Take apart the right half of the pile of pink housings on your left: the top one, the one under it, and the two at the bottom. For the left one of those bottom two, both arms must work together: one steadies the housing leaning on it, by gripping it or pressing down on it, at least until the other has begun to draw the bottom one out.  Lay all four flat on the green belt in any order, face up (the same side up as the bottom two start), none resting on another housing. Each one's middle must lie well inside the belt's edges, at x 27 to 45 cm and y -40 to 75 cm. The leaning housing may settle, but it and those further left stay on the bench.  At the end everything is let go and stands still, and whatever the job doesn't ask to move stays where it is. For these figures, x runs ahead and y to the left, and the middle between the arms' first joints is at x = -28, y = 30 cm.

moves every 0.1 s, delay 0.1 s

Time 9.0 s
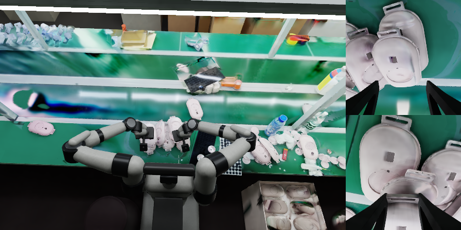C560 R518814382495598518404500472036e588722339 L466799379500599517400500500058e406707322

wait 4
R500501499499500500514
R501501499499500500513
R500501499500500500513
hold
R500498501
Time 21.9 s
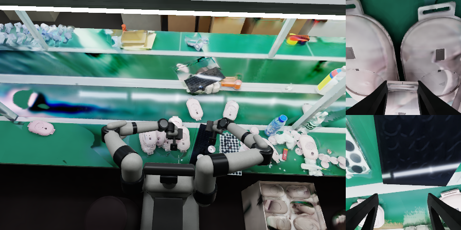C560 R574817399508595530403501524059e600716322 L509821387501599514400500506036e431734353

hold
L499501498
hold
L499501499500500500514
L500501499500500500514
L500501499500500500513
L501498502
L501497503
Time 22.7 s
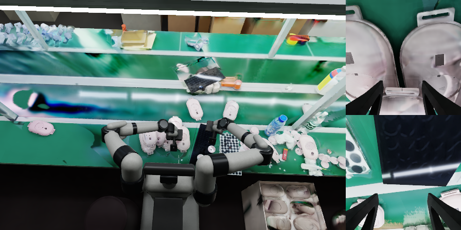C560 R574817399508595530403501524059e600716322 L509822385501599513400500506048e431734353

L500498502
L500499502
L500501500
L500503498
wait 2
L501500500500500500460
L501500500500500500460
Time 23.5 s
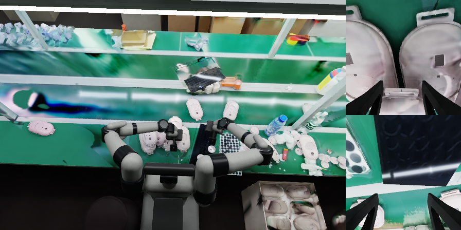C560 R574817399508595530403501524059e600716322 L509822385500599513400500506036e431734353

L500500500500500500465
L499500501500500500465
L500500501500500500465
hold
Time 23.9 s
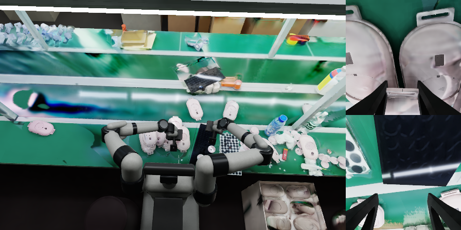C560 R574817399508595530403501524059e600716322 L509822385501599513400500506036e431732353

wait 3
L500494500
L500487500
L500474500
L498464503501501500490
L484463515503503500490
L471468524503504500490
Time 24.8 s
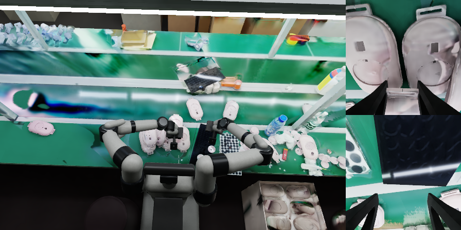C560 R574817399508595530403501524059e600716322 L509811386502599514400501509036e429728351

L458483535503503500490
L453496540504503500490
L450505540505505501490
L451506538504506500490
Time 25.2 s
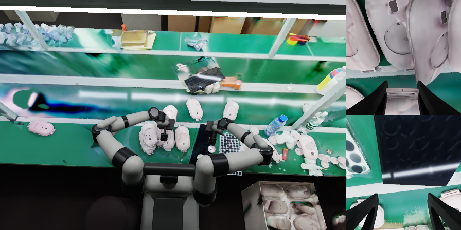C560 R574817399508595530403501524059e600716322 L491807403504598520402501518036e424723349

L453505538504506499490
L453505538505505500490
R490499492499499500500 L454506536505506500490
R480498485499498500500 L454507536504506499490
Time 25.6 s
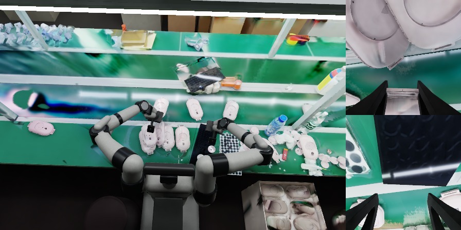C560 R574816399508595530403501524059e600716321 L476809418508596526404500526036e423724348

R462496471499495501500 L454508536503506499490
R452496462498493501500 L456510536503506500490
R448495457497491501500 L469520530503506499490
R448494459498491501500 L476530525502505499490
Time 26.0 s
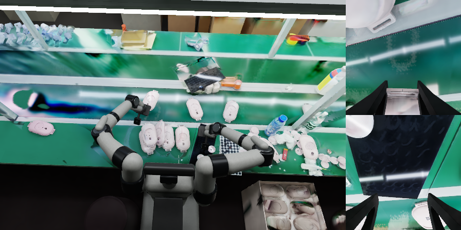C560 R554815386504596528401500513059e600714320 L456813433510595531406499534036e425730350

R447493458498490500500 L490537512501503498490
R446494458498490500500 L501537504501502498490
R447501461499491500500 L508528502
R449508463499492501500 L506520502
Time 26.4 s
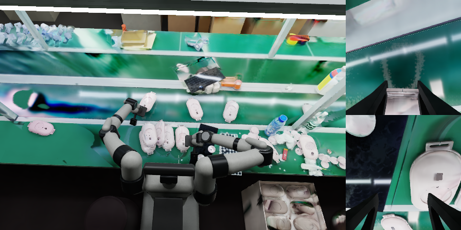C560 R533813370500597525400500501059e599716322 L453828436512594531407500537036e430737353

R469518477499495501500 L503512502
R486525489 L502507503
R499518499 L502503503
R500508498 L502500503
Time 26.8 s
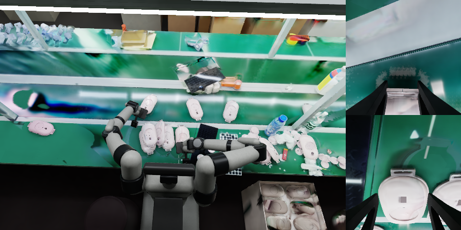C560 R526821365500597525400501497059e597721326 L453831436512594531407499537036e432740354

R497500499 L502499502
R497500499 L502498503
R497500499 L502498503e503496502
R498500499 L501498502
L501498501
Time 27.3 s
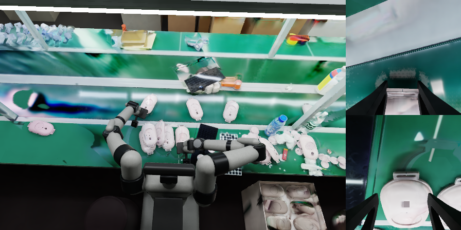C560 R525821365499597525400500497059e597722327 L453832436512594531407499537036e432740354

L501498501
hold
hold
hold
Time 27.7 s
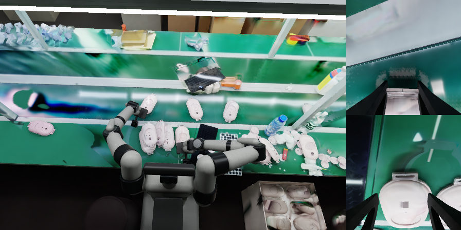C560 R525821365499597525400500497059e597722327 L453831436512594532407500537036e432740354

hold
hold
hold
hold
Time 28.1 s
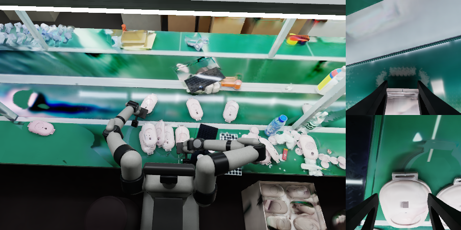C560 R525821365499597525400500497059e597724327 L454831436512594532407500537036e432739354

hold
R499512500500499500500 L500500500500500500519
R498524501500498500500 L500499500500500500519
R498528500 L500489499500500500518
R499523501 L499479498
R499514501 L499462491498496501500
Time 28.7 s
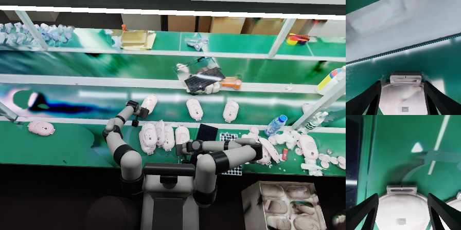C560 R524829365498597525400499495059e595728329 L456828436514594532407501538053e430736353

R501510500 L496451485495492502500
R501505501 L503451471490485503500
R501503501 L509457461487478504500
R502501501 L516467453486479503500
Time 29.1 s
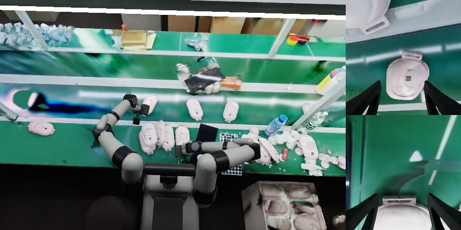C560 R523831365497597525400499495059e595730330 L459809426506597522401502516053e424725349

R502501501 L515471455488480503500
R502501501 L509478466492486503500
R502501501 L506481476496492502500
R501501501 L502490488499496500500
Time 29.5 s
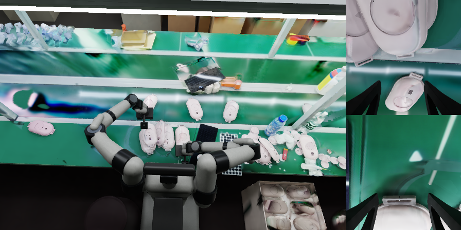C560 R523831365497597525400499495059e595730330 L464801411500600509400500495053e420715345

R501501501 L498497495
R502501501 L497500499
R502501501 L498501499
R502501501 L498501499
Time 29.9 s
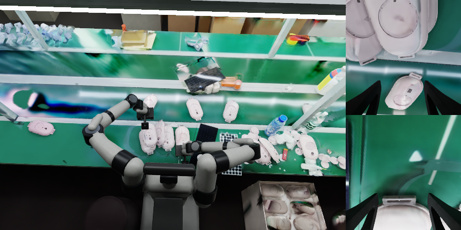C560 R523831365497597525400499494059e595730330 L465799410500600510400500495053e419713343

R502501501 L498501499
R502501501 L498501499
R502501501
R502501501
hold
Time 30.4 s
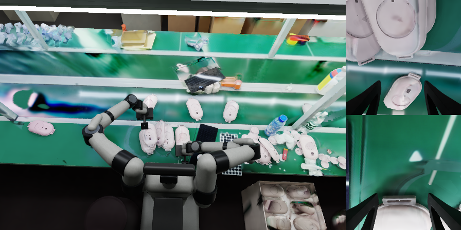C560 R523831365497597525400499494059e595730330 L464800410500600509400500494053e419713343

R502501501
R503501501500499499460
R504500502500499499460
R500500501500500501460
R499498499500500501465
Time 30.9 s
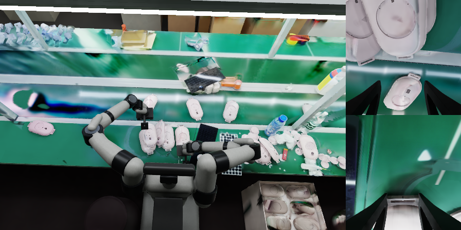C560 R525832365499597525400501494036e595730330 L464800410500600509400500494053e419713343

R499498499500500501465
R500498500500500501465
hold
hold
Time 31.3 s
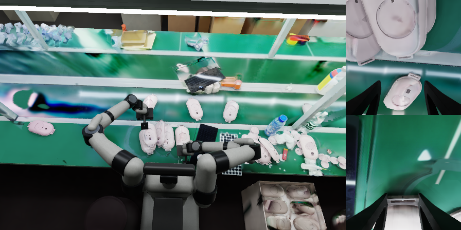C560 R525831365498597525400500494036e595729330 L464800410500600509400500494053e419713343

hold
hold
R501492500
R500485500
R501474504
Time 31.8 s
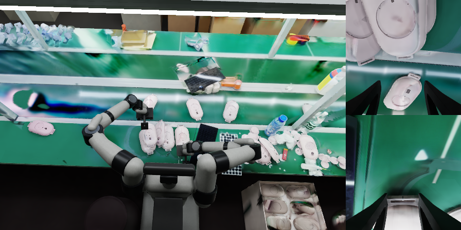C560 R524828365497597524400499494036e595727329 L464800410500600509400500494053e419713343

R502467507
R500469528500499499490
R497475545
R494488558501499499490
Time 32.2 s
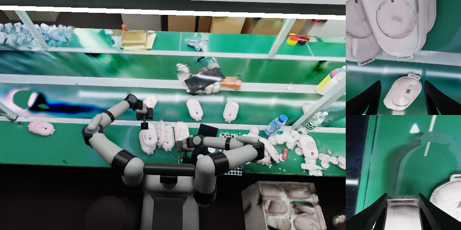C560 R525818374498597523400499493036e594723331 L464800410500600509400500494053e419713343

R489497557500497500490
R487502557499497501490
R486502556499497501490
R485503554498497501490
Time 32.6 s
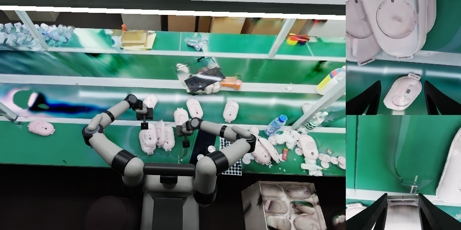C560 R524818401499597524401501490036e584727343 L464800410500600509400500494053e419713343

R484504554498497501490
R483505554499497501490
R484508551500497501490
R485518535
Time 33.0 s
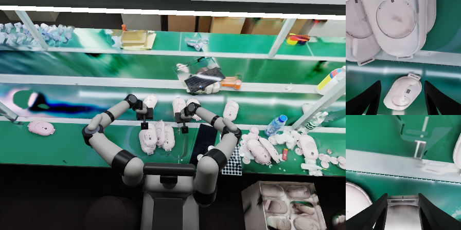C560 R522819422498597524401501488036e572733351 L464800410500600509400500494053e419713343

R487526521
R490528505
R492523499
R495514499
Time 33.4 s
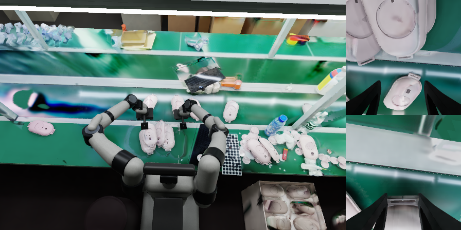C560 R520830427497597523401500486036e562739356 L464800410500600509400500494053e419713343

R496509500
R497503501
R497501501
R497499502
